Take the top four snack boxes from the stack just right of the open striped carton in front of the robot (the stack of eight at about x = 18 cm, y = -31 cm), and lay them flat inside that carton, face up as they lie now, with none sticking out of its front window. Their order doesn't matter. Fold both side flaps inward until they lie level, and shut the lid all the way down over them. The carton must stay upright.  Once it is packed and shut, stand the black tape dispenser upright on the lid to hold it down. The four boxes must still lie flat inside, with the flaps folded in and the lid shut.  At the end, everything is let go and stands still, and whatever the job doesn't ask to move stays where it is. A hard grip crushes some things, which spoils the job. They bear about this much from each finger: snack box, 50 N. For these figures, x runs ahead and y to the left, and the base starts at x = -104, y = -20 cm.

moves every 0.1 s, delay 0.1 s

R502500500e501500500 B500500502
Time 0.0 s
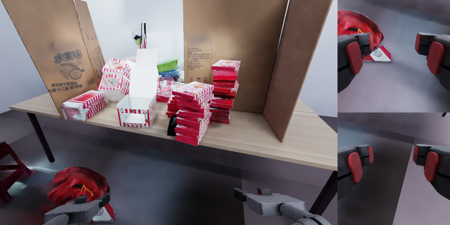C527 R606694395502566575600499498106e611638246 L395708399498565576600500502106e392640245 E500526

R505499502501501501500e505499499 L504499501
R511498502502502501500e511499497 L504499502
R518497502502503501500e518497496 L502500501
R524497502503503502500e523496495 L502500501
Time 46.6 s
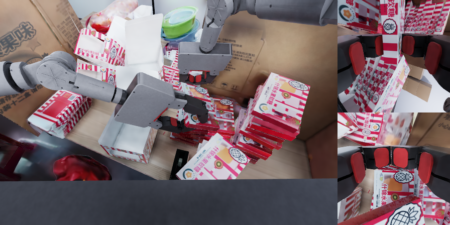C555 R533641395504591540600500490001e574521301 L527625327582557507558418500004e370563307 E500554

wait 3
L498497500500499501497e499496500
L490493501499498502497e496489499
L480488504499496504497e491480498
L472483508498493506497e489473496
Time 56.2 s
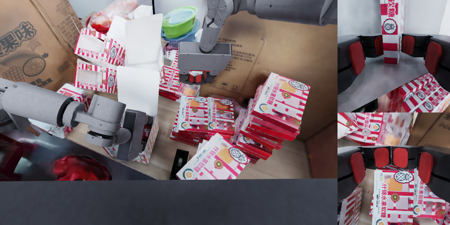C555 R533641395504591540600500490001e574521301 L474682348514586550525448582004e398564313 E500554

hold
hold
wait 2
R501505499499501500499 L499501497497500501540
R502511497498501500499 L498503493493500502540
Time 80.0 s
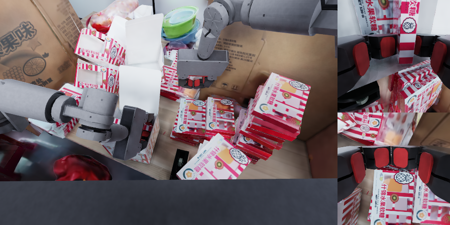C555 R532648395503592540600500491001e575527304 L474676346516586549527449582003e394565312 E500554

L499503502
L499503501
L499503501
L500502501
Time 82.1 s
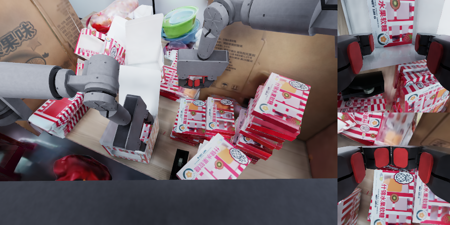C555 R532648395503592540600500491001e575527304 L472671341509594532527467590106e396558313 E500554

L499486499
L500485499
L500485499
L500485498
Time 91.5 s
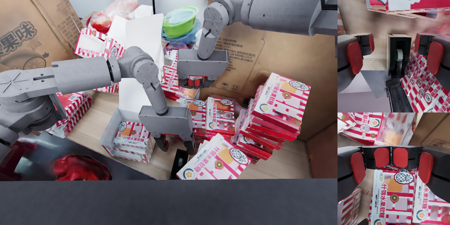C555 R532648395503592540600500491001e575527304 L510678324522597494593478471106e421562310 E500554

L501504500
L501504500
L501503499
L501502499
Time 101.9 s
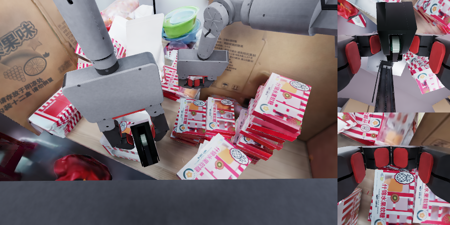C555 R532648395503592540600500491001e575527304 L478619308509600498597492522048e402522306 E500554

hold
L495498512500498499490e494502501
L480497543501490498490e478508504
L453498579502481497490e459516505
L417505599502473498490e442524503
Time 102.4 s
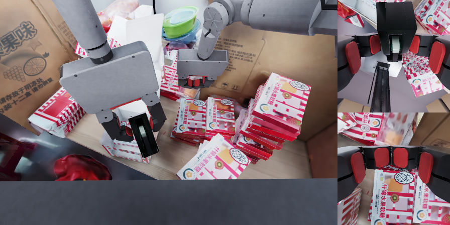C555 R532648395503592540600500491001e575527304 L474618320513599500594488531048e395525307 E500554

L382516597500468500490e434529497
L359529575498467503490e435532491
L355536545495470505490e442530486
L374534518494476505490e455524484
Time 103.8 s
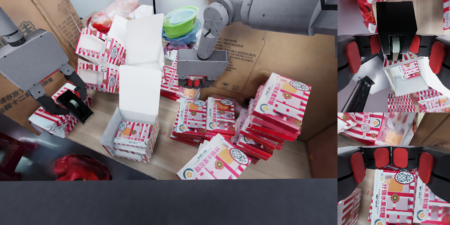C555 R532648395503592540600500491001e575527304 L397638360505600501558496581047e360544302 E500554

L498584500e493545498
L499578495e494541496
L501554493e496528496
L501521498e498511498
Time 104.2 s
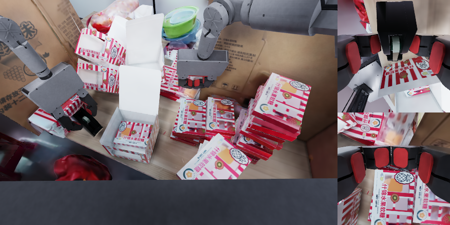C555 R532648395503592540600500491001e575527304 L396669359505600500558497581047e357559301 E500554

L500504499
hold
hold
hold
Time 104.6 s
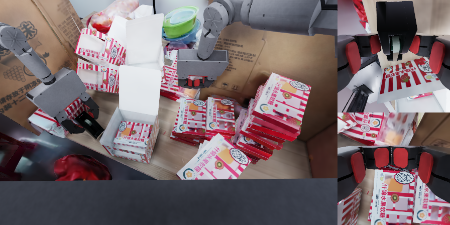C555 R532648395503592540600500491001e575527304 L397672358505600500558497581047e356562300 E500554

L504503497501500500490
L508507494503500499490
L509508493503500498490
L506507495
L499508499
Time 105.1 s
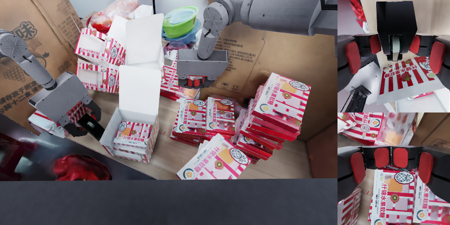C555 R532648395503592540600500491001e575527304 L400675356507600503558494581047e353564298 E500554

L494508504
L494505504
L493505504
L491507505
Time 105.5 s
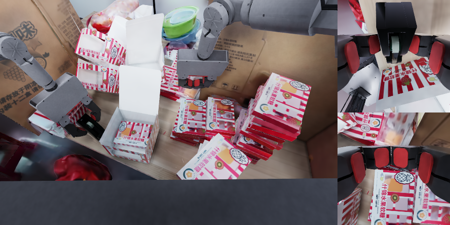C555 R532648395503592540600500491001e575527304 L398677358507600504558493581045e353565298 E500554

L491507505
L493507505
L494507504
L494506504
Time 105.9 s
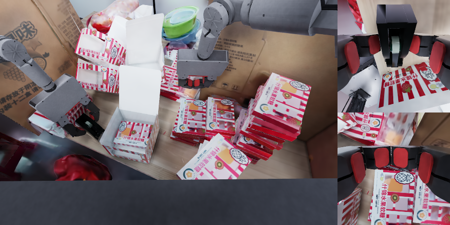C555 R532648395503592540600500491001e575527304 L395680360507600503558493581044e353566297 E500554

L494506503
L495506502
L496505502
L497505502
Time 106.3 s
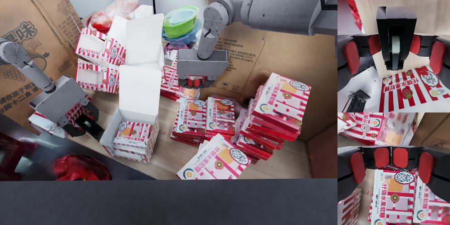C555 R532648395503592540600500491001e575527304 L392683361507600504558493581044e353567297 E500554

L497505502
L497504502
L498503501
L499503501
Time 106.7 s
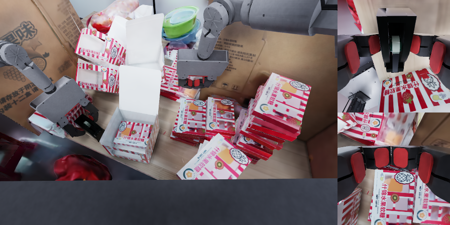C555 R532648395503592540600500491001e575527304 L391684362507600503558493581044e354568297 E500554

L499503500
L498503501
L498503501
L498503501
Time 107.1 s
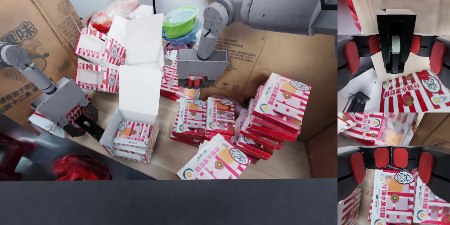C555 R532648395503592540600500491001e575527304 L391686362507600504558493581044e354568298 E500554

L498503501
L499503501
L499503500
L499504500
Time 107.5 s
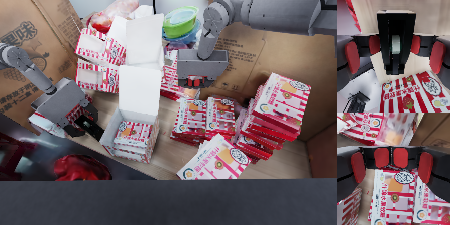C555 R532648395503592540600500491001e575527304 L390687363507600504558493581044e354569298 E500554

L499504501
L499503501
hold
hold
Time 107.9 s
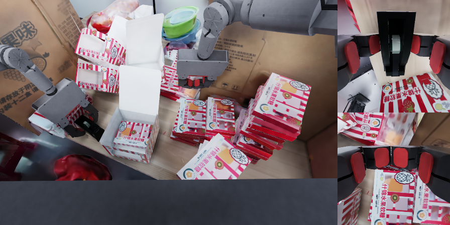C555 R532648395503592540600500491001e575527304 L389688363507600504558493581044e355569298 E500554

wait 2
L500501500
L500503500
L499504500
L499504500
L499503500
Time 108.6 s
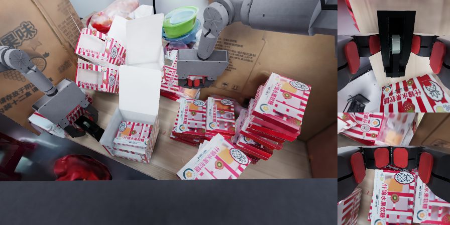C555 R532648395503592540600500491001e575527304 L389690363507600504558493581044e355570298 E500554

L499503501
L500503501
hold
hold
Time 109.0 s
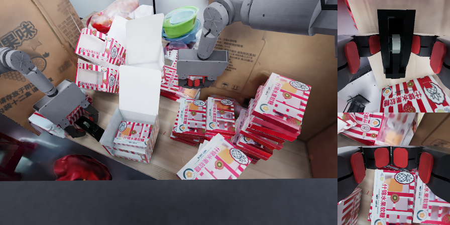C555 R532648395503592540600500491001e575527304 L388691364506600504558493581044e355570298 E500554

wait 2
R501505499499502500499 L500500499501500500540
R502511497498503500499 L500500499501500500540
R502515495498503500499 L499499500500499500540
R502514496498503500499 L499499501500499500529
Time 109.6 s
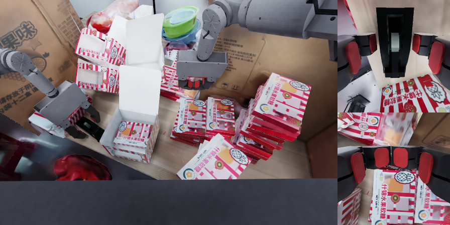C555 R532651395504592538599500488001e574529304 L389691363507600504558493581077e355571297 E500554

R502513497498502500499 L500494500500500500540
R501514496498502500499 L499488499500500500510
R501514496498502501499 L499485500
R501513496498502501499 L498485500
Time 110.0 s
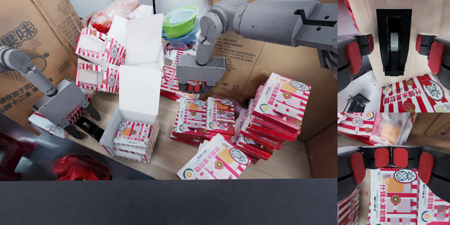C555 R533657393505593535599500485001e572533305 L389689363507600504558493581106e354570297 E500554

R500513496 L499485499
R500513496499501500499 L498485499
R500513496 L498485499
R499512497 L499485499
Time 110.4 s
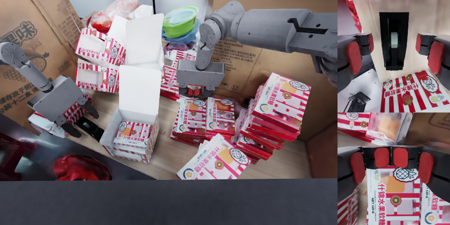C555 R533663391505594533598501483001e572536306 L388683363507600504558493581106e353567297 E500554

R497507493500498500499 L499487499
R494502489500495500499 L499489499
R493499488500494500499 L499489500
R493499489500494500499 L499489500
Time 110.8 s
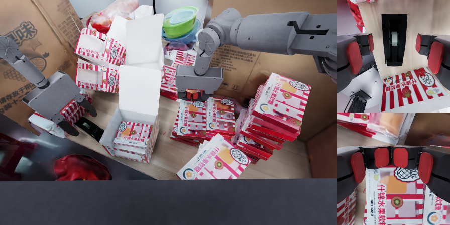C555 R531666388504594533599501487001e573535306 L388678363507600504558493581106e352565297 E500554

R493499489500494500499 L499489500
R493499488500494500499 L499490499
R494499488500494500499 L499490499
R494499488500494500499 L499489499
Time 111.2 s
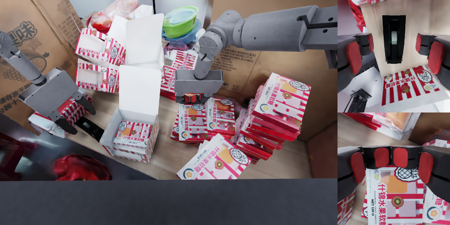C555 R528665382501594533600501496001e575531305 L388674363507600504558493581106e352563297 E500554

R493500488500494500499 L499489499
R493500489500494500499 L499489499
R493499488500494500499e507497501 L499489499
R494499489500495500499e507498502 L499490499
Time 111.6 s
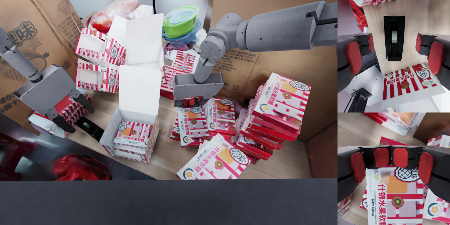C555 R525665378498594534600501504001e577528305 L388669362507600504558493581106e351561297 E500554

R497499495 L500488498
L500487496
L500487496
R503500505501502500499 L500488497
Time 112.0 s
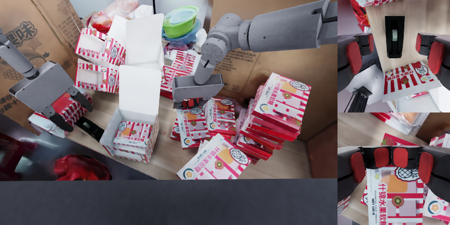C555 R524665376496594534600501508001e579528305 L388665361507600504558493581106e351559296 E500554

R505499511502504500499 L501489497
R506498513502505499499 L501490497
R505498513502504500499 L500490497
R505499512502504500499 L500490497
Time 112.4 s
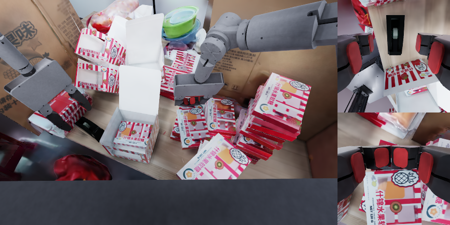C555 R526665380499593536600500502001e578528305 L388660360507600504558493581106e350557296 E500554

R505498512502505500499 L500490497
R505498513502505500499 L500489497
R506499512502505500499 L500489497
R505499510501504500499 L501488497
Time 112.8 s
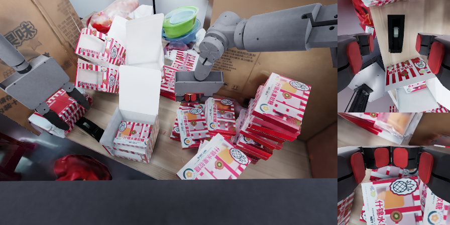C555 R529664386501592539600501495001e576530305 L388656359507600504558493581106e349555296 E500554

R504498509501503500499 L501487496
R503499508501503500499 L500487496
R501500504 L500492498
R501495504e504502503 L500492498
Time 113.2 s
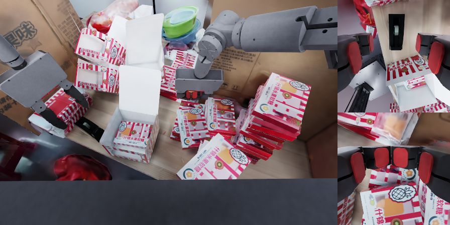C555 R530664389503592540600500491001e575531305 L389652358507600504558493581106e349553295 E500554

R501490506e505501503 L500488496
R501489507 L501485496
R501489507 L501486496
R500489507 L500488496
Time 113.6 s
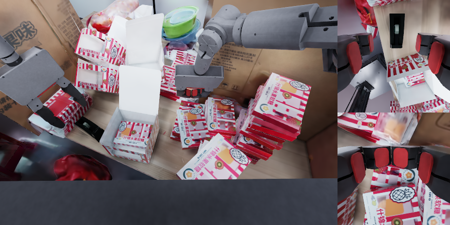C555 R530661391503592540600500491001e576532306 L389648357507600504558493581106e349552295 E500554

R500488507 L500489497
R501488507 L500490497
R500490506 L500491497
R500495503 L500495499
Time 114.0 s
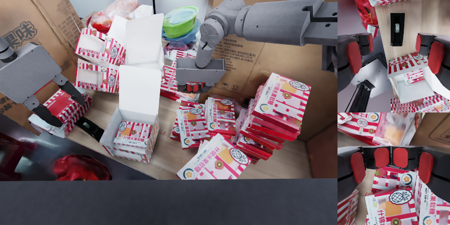C555 R531656394504592540600500490001e575532306 L389643355507600504558493581106e349550295 E500554

hold
hold
hold
L505501502501502499500e498501499
L521503507504506497500e499502499
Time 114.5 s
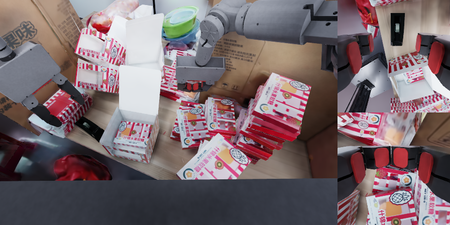C555 R531655395504591540600500490001e575532306 L389642355507600504558493581106e349549295 E500554

L542504513507512494500e500504501
L564504516509518492500e502505502
L583503512511521489500e504507504
L600499504512524486500e503509503
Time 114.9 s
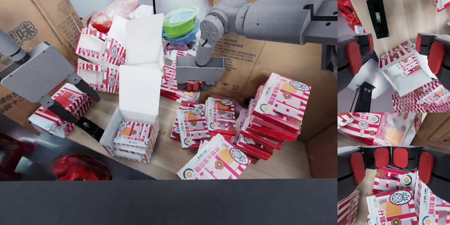C555 R531655395504591540600500490001e575532306 L410643360519597513571478566106e349551295 E500554

L611493492512525484500e503509503
L617485479512525481500e503509503
L615477466511524480500e502510502
L608471456510522480500e503510503
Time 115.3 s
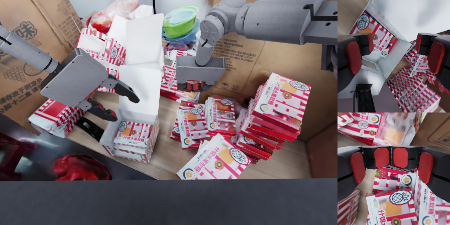C555 R531655395504591540600500490001e575532306 L457638354548586517580449531106e350555296 E500554

L597466451508519481500e504509503
L580464450506515482500e503508502
L562466454504512484500e501507501
L544473464503509488500e502505501
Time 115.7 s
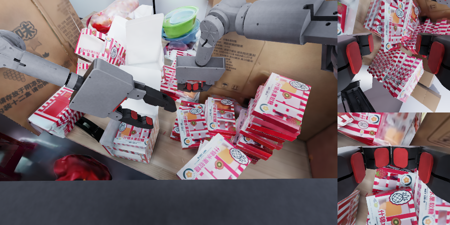C555 R531655395504591540600500490001e575532306 L494624333573568509568427505106e351559297 E500554

L525483480502505493500e502503501
L509493493e501501501
L501498498
L500500500
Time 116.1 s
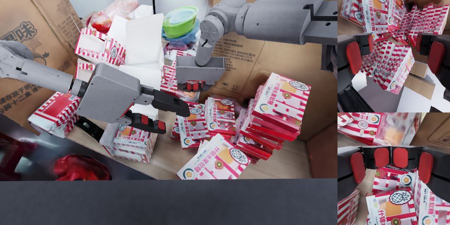C555 R531655395504591540600500490001e575532306 L503619326579561506561421499106e352560297 E500554

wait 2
L502509502e502504501
L509533507500499500500e508519504
L515560508e515537505
L518576502e518547502
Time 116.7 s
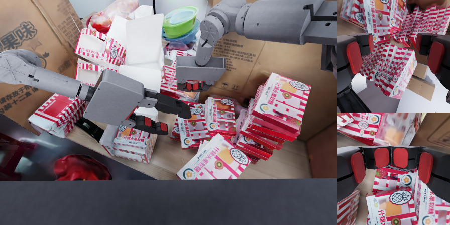C555 R531655395504591540600500490001e575532306 L506628328579561507561421499106e354565297 E500554

L517573494e518545498
L512549492e513531497
L506521495e506513499
L502503499
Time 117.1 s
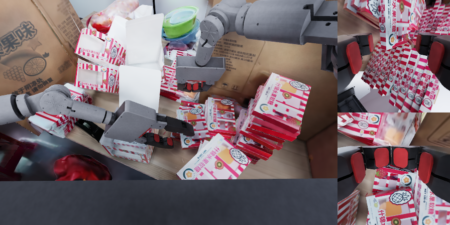C555 R531655395504591540600500490001e575532306 L511653325578562506562421500106e359581297 E500554

hold
hold
hold
L504504501
L508508501
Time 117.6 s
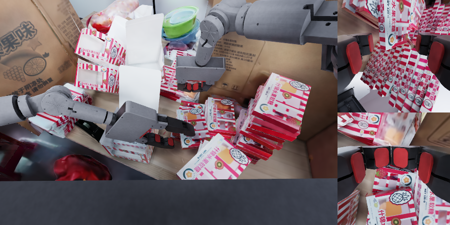C555 R531655395504591540600500490001e575532306 L512654326579561506561421500106e360581297 E500554

L510510500
L509510500
L506506500
L505505500500501499500
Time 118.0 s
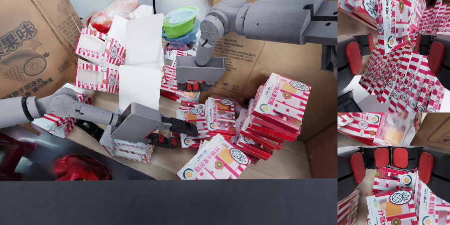C555 R531655395504591540600500490001e575532306 L515657326579561506561421500106e363583298 E500554

L506506500
L507507499
L507506500
L506505500
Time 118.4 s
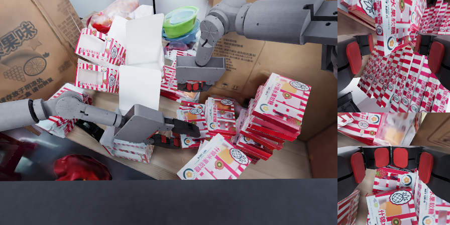C555 R531655395504591540600500490001e575532306 L517658327580560506560420499106e365585298 E500554

L505504500
L504504500
L504503500
L504503500
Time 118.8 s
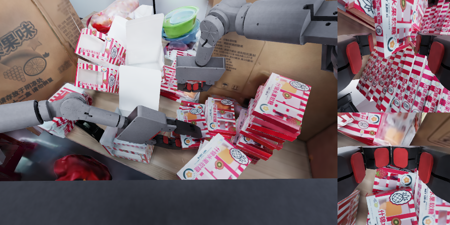C555 R531655395504591540600500490001e575532306 L520661327580560506560420499106e367586299 E500554

L504503500
L503503500
L503502500
L503502500
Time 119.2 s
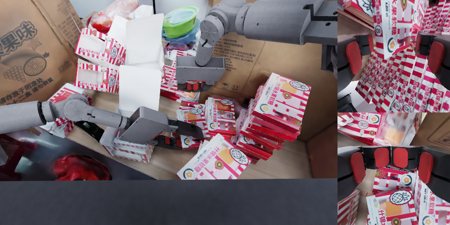C555 R531655395504591540600500490001e575532306 L521662327580560506560420499106e368587299 E500554

L503502500
L503502500
L503502500
L503502500
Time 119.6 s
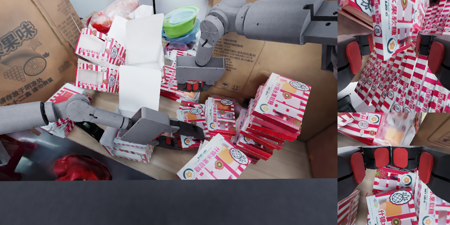C555 R531655395504592540600500490001e575532306 L522663327580560506560420499106e369587300 E500554

L503502500
L503502500
L503502500
L502502500
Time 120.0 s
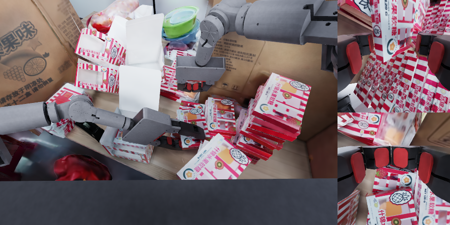C555 R531655395504592540600500490001e575532306 L524664327580560506560420499106e370588300 E500554

hold
hold
hold
hold
L502497500500500499460
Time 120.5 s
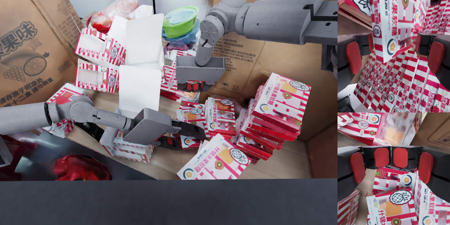C555 R531655395504592540600500490001e575532306 L524664327580560506560420499106e371588300 E500554

L503495500500500499460
L504491499500500500460
L504488500500500500460
L505487500499499500484
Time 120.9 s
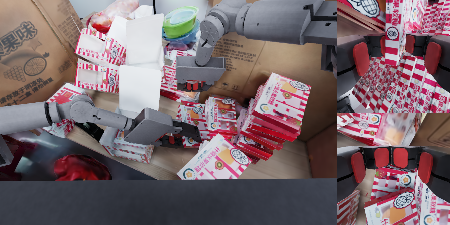C555 R531655395504592540600500490001e575532306 L526662327580559506560420498022e371587300 E500554

L505487499500500500485
L504487500500500500494
L503486500
L502486500
